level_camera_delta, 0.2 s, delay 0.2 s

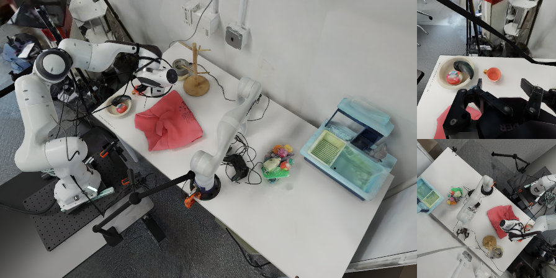R -361 1202 974, -58 69 44, 60 -1 80, 87. Camera 1355, 0 89 46, 100 0 0

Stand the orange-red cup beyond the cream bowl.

R492500490499495500500
